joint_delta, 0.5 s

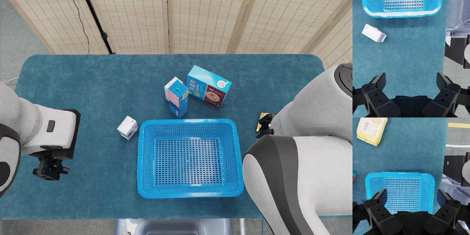R joints 0 -40 1 -154 0 113 45, 327 -249 297, -2 -2 -100, -100 -2 2, 85. L joints -1 -39 -1 -153 -1 113 45, 336 239 308, 0 -1 -100, -100 2 0, 85. Camera 209 -27 830, 38 0 -92, -1 -100 0

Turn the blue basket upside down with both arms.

R535526398514540503305500 L509521533508416496444500
